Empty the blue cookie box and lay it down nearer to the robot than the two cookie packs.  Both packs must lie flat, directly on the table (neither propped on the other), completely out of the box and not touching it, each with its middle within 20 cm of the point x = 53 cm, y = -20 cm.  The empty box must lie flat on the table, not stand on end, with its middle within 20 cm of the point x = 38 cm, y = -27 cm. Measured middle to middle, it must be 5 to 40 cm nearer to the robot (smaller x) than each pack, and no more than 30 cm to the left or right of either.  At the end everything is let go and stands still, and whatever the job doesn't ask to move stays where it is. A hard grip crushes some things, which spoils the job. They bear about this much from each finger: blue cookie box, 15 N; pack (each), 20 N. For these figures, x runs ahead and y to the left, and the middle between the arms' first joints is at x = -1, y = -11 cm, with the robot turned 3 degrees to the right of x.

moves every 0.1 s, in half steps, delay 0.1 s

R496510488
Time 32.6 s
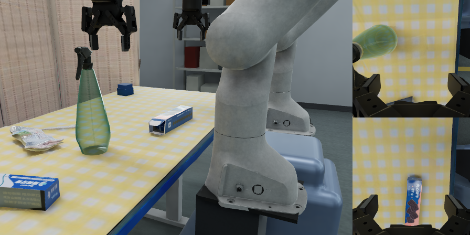C516 R514514555499600501590502456085e621433501 L457516441500600500591500458085e564431390

R489522477
R480540460
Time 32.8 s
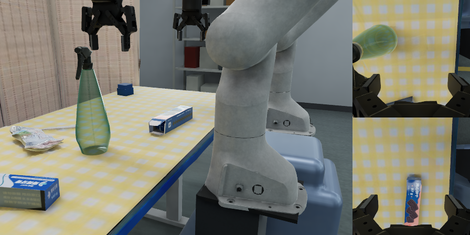C516 R513515554499600501590502456085e621433501 L457516441500600500591500458085e564431390

R475548454500502500500
R477542461
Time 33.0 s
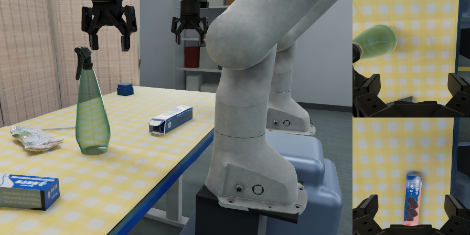C516 R511519550499600501590502456085e620432501 L457516441500600500591500458085e564431390

R478540463500504500500
R479546461
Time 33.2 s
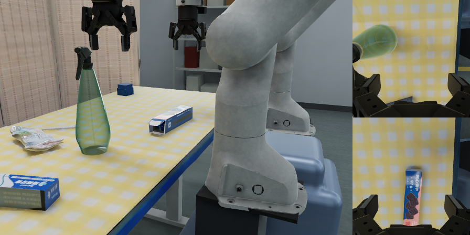C516 R509524546499600501589501455085e618431502 L457516441500600500591500458085e564431390

R478552457
R478554459
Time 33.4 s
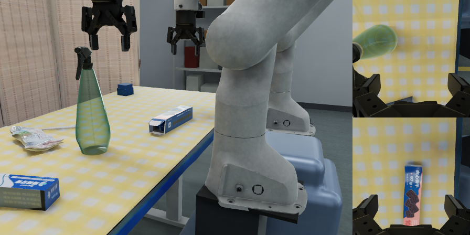C516 R507529541499600501589501455085e616430503 L457516441500600500591500458085e564431390

R479552461500502500500
R480552464498504499500
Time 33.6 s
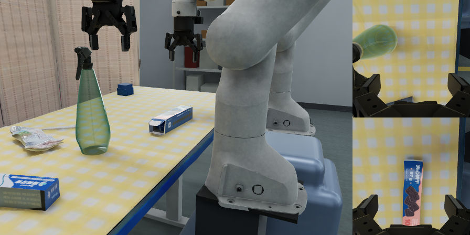C516 R505534537499600501589501454085e613429504 L457516441500600500591500458085e564431390

R480556466
R481558468
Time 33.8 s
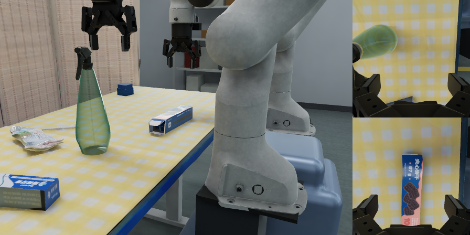C516 R504538534500600501589501454085e610428505 L457516441500600500591500458085e564431390

R482558467500502500500
R485558470
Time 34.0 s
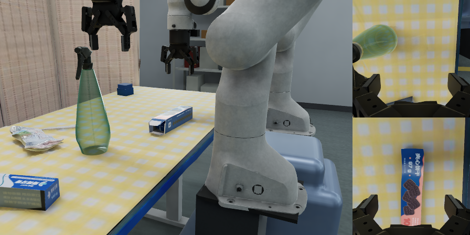C516 R502545530500600500588500453085e604426507 L457516441500600500591500458085e564431390

R487552477500504500500
R489548482
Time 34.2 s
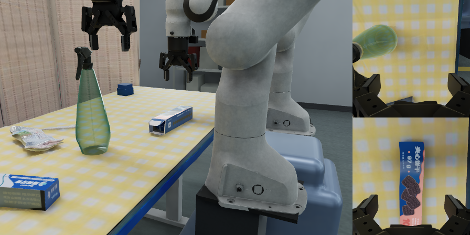C516 R500551527500600500588500452085e599425508 L457516441500600500591500458085e564431390

R490538484
R492520491
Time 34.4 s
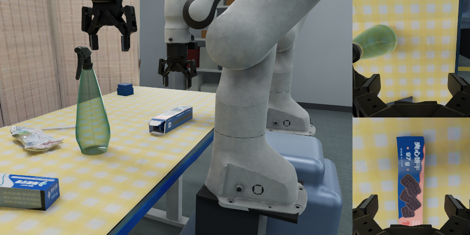C516 R499556525500600500587500451085e594424510 L457516441500600500591500458085e564431390

R496518494
R497518495
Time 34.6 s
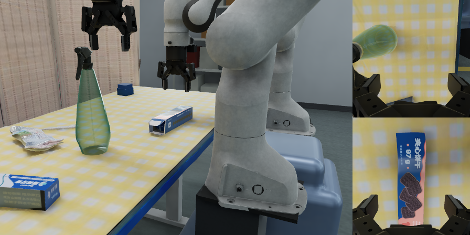C516 R499558525500600500587500451085e591424510 L457516441500600500591500458085e564431390

R497522495
R497518495
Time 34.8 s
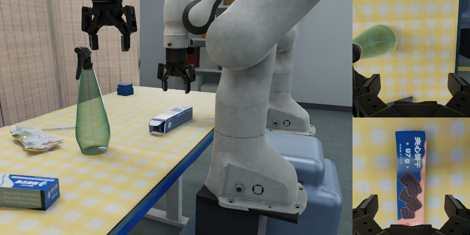C516 R499559524500600500587500451085e590424511 L457516441500600500591500458085e564431390

R497514497
R497516497500502500500
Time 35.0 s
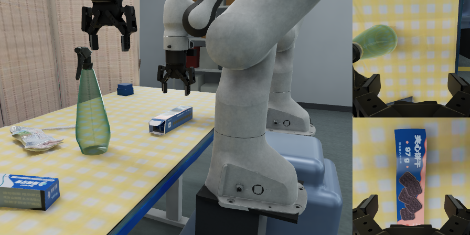C516 R499561524500600500587500451085e588424511 L457516441500600500591500458085e564431390

R497518497
R497514497
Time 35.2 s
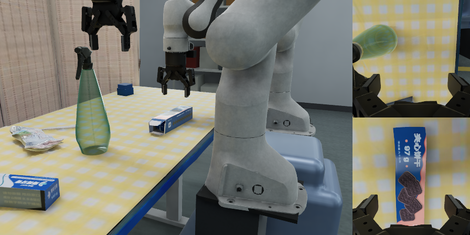C516 R498563523500600500587500451085e586424512 L457516441500600500591500458085e564431390

R498506499
hold
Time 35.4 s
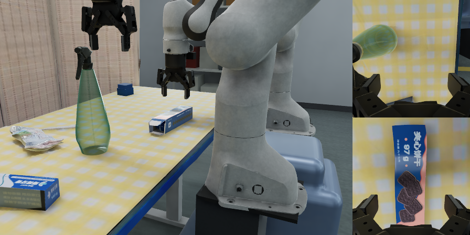C516 R498564523500600500587500451085e585424512 L457516441500600500591500458085e564431390

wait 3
R498520499
R498540499
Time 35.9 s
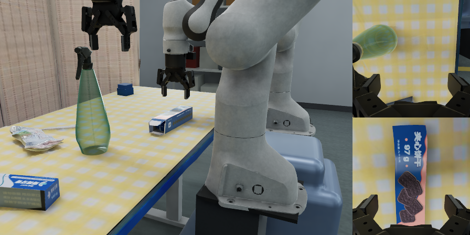C516 R498564523500600500587500451085e584424512 L457516441500600500591500458085e564431390

R498560499
R496558501
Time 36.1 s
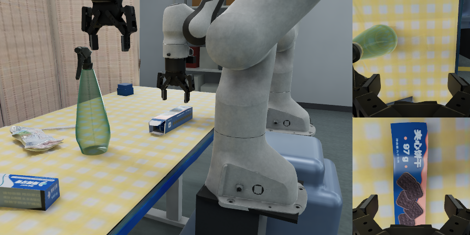C516 R498569523500600500587500451085e579424514 L457516441500600500591500458085e564431390

R496544501
R496532499
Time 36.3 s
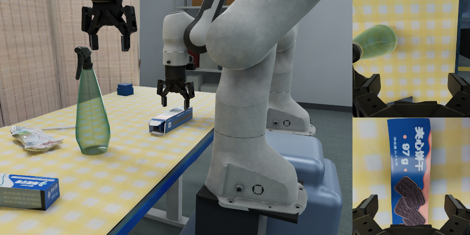C516 R498575523500600500587500451085e572425516 L457516441500600500591500458085e564431390

R497526501
R498524499
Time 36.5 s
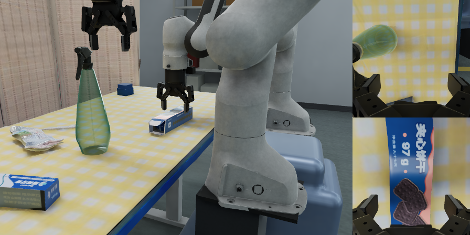C516 R498577523500600500587500451085e569426518 L457516441500600500591500458085e564431390

R499522502
R497518501
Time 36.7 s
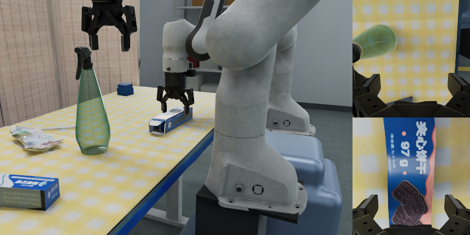C516 R498580523500600500587500451085e566427519 L457516441500600500591500458085e564431390

R499516502
R498516499
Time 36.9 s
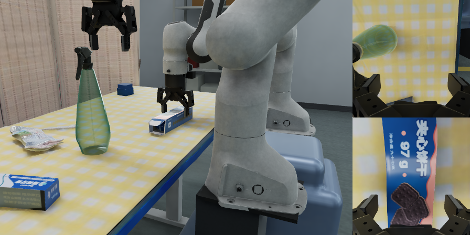C516 R498582523500600500587500451085e564427520 L457516441500600500591500458085e564431390

R500516500
R497510501
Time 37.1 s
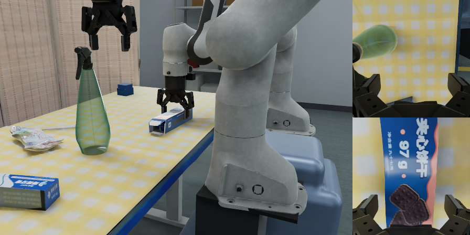C516 R498583523500600500587500451085e562428521 L457516441500600500591500458085e564431390

R497506501500502500467
R498502499500502500467
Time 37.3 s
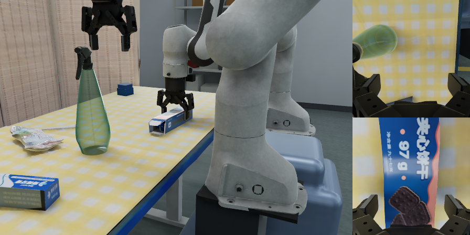C516 R498584523500600500587500450084e561428522 L457516441500600500591500458085e564431390

R500502500500500500470
R500502500500500500479
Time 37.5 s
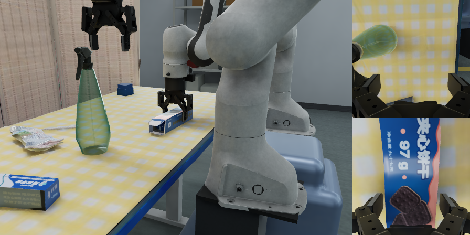C516 R498584523500600500587500450068e560428522 L457516441500600500591500458085e564431390

R500502500500500500488
hold
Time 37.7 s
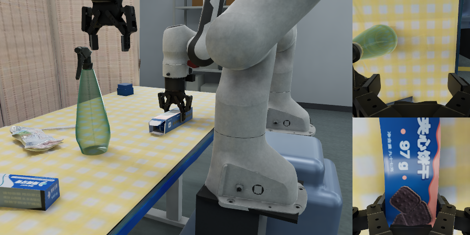C516 R498584523500600500587500450053e560428522 L457516441500600500591500458085e564431390

hold
hold
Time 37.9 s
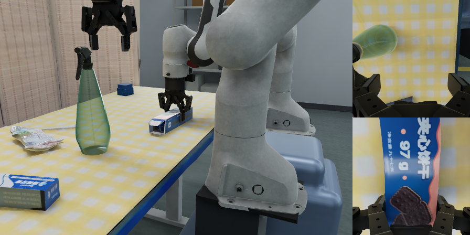C516 R498584523500600500587500450052e560428522 L457516441500600500591500458085e564431390

R495484503
R488468504
R460450518500514500500
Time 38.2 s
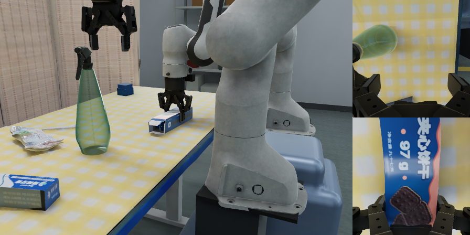C516 R497583523500600500586500450052e561428522 L457516441500600500591500458085e564431390

R440444529501528498500
R430462534501530498500
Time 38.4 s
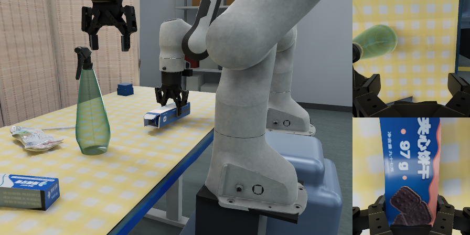C516 R492578525499600500583500444052e564427520 L457516441500600500591500458085e564431390

R435476531501530498500
R453488520500522500500
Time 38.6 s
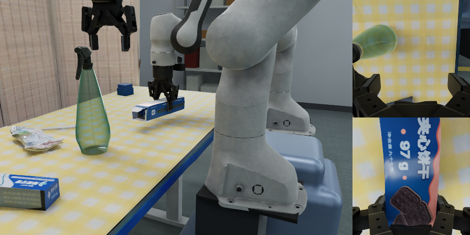C516 R485574528500600500575500434052e563428521 L457516441500600500591500458085e564431390

R453488522501522496500
R444486528504528495500
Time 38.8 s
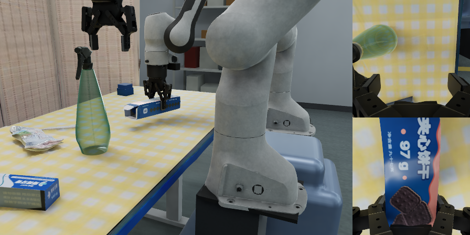C516 R480574530500600500569500428052e560429523 L457516441500600500591500458085e564431390

R448488525504522495500
R446492524504520495500
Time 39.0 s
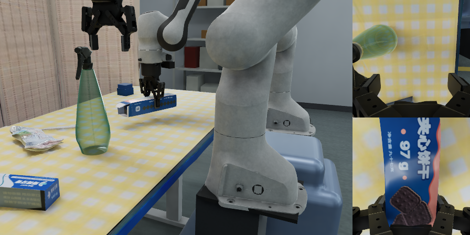C516 R474573533502600501562500422052e557430525 L457516441500600500591500458085e564431390

R448492525504526493500
R450492523504522493500
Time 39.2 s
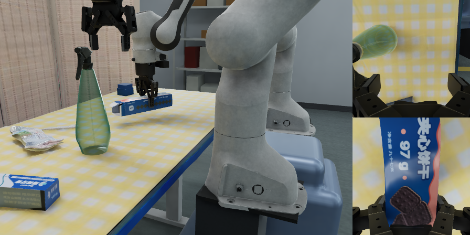C516 R469572535504600502555500417052e554432526 L457516441500600500591500458085e564431390

R448494525505520491500
R446496524505526491500
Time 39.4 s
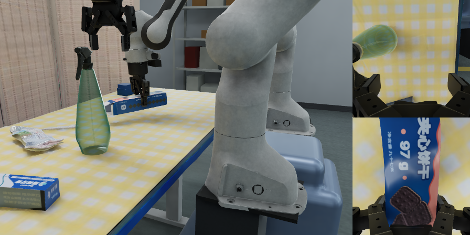C516 R464572538506600503548499412052e549434528 L457516441500600500591500458085e564431390

R446494522505520491500
R453496520503516491500
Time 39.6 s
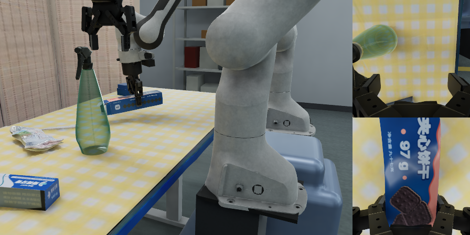C516 R458573540510599504540500408052e545437529 L457516441500600500591500458085e564431390

R465496518503516491500
R463494517503514491500
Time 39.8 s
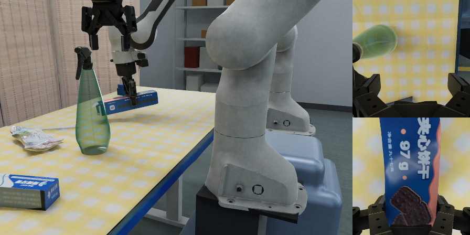C516 R455573542512599504536500407052e542439530 L457516441500600500591500458085e564431390

R466496514503512492500
R478496510502508494500
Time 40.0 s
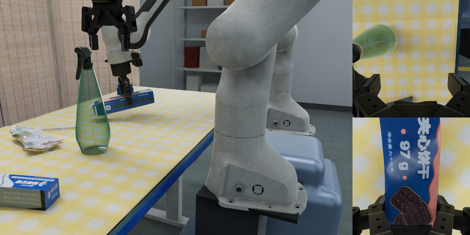C516 R451573544516599505529500404052e537442531 L457516441500600500591500458085e564431390

R485494508502506494500
R487494508502506494500
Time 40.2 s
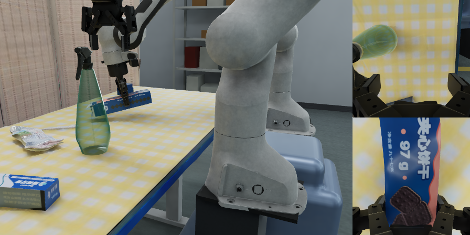C516 R449574545518598505527500404052e535444531 L457516441500600500591500458085e564431390

R485494508502506494500
R485496506501504496500
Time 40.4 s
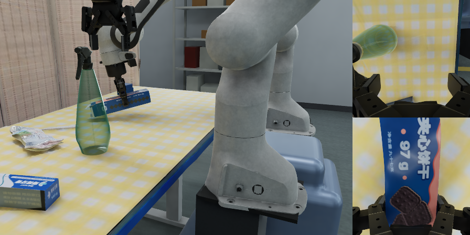C516 R448574546520598505525500403052e534445531 L457516441500600500591500458085e564431390

R485494506501504496500
R485494506501504496500
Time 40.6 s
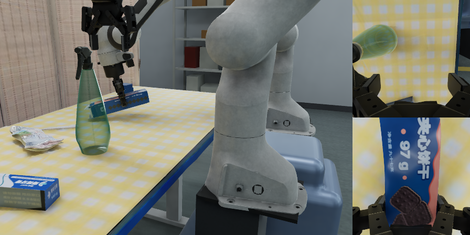C516 R446574546522597505523500403052e532447531 L457516441500600500591500458085e564431390

R490494505
R496492501
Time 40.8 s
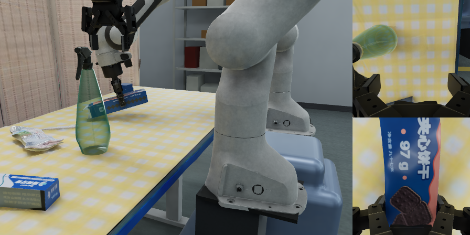C516 R445575547523597505522500402052e531448531 L457516441500600500591500458085e564431390

R500492500
R502490501
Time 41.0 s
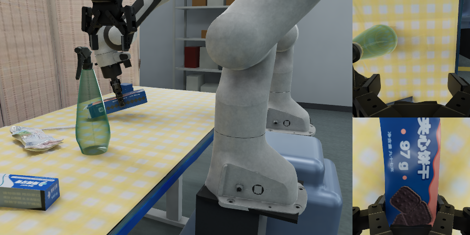C516 R444575547523597505522500402052e530449532 L457516441500600500591500458085e564431390

R502490501
R502490501
R503492499
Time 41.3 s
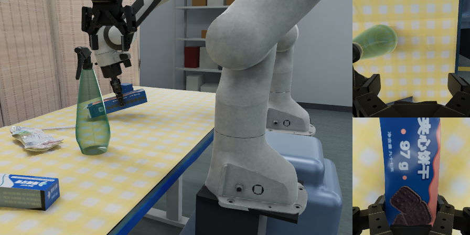C516 R444574547523597505522500402052e530449531 L457516441500600500591500458085e564431390

hold
hold
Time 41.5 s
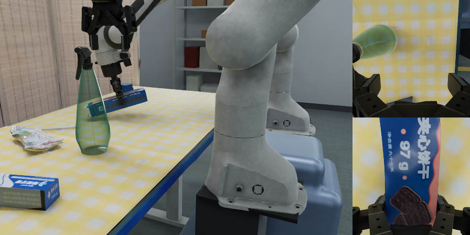C516 R444574547523597506522500402052e531449531 L457516441500600500591500458085e564431390

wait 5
R494486498503502486500
R488472498504502474500
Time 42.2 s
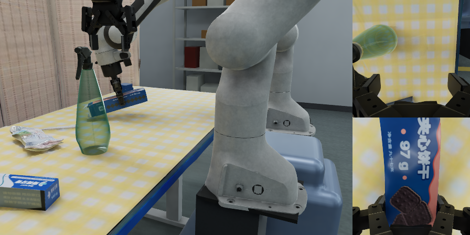C516 R445573547525597505522500402052e530449531 L457516441500600500591500458085e564431390

R472458497508500465500
R467460498510500463500
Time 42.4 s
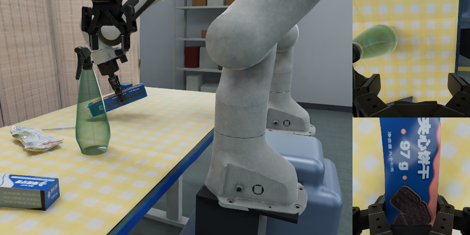C516 R444569546535594507521499402052e527453531 L457516441500600500591500458085e564431390

R479466499511500461500
R483466501511500461500
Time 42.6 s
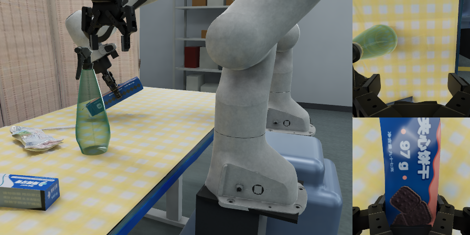C516 R442566546547588510521499402052e520461529 L457516441500600500591500458085e564431390

R512480508506500477500
R537492514503500492500
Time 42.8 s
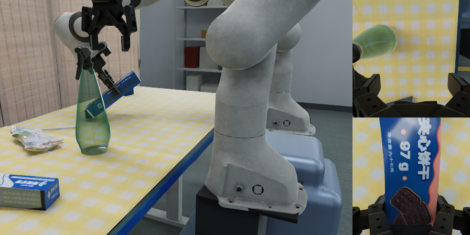C516 R441563546558581512521500402052e516468528 L457516441500600500591500458085e564432390

R563500519
R566498516
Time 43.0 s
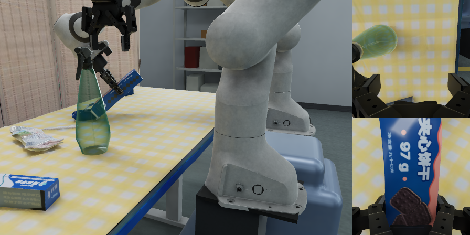C516 R444562547559580512521499402052e516468528 L457516441500600500591500458085e564432390

R559504511
R561508512
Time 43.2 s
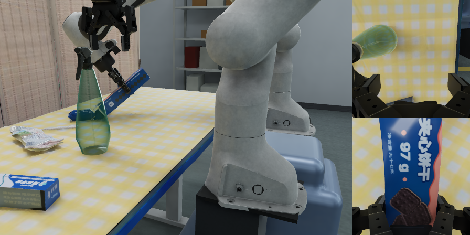C516 R452561549559580512521499402052e521459529 L457516441500600500591500458085e564432390

R568504516
R570502517
